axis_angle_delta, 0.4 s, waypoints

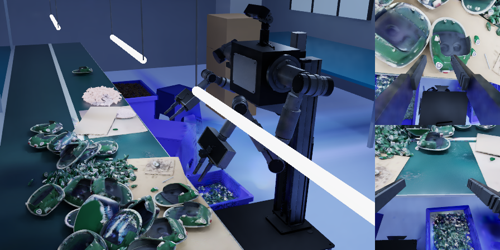R 316 -404 159, 80 -1 -60, -1 -100 0, 92. L 418 284 148, 45 -19 -87, 12 -96 26, 36. Camera 947 1614 874, -32 -88 -34, -94 34 0

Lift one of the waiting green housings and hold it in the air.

right position: 0.0 0.0 0.0
left position: 2.2 -9.1 -1.8; rotation: -0.75 -0.54 0.37 13.8; gripper: 3.4
